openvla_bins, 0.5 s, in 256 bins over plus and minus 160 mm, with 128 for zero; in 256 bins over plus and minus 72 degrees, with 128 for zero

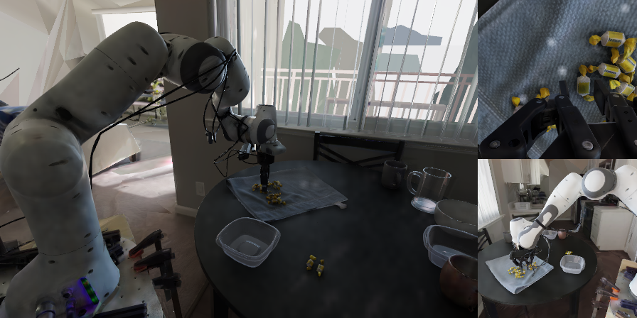R 109 118 1075, 2 93 37, 17 -37 91, 33. Camera 570, 1 -92 -39

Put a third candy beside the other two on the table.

128 127 128 128 128 128 95
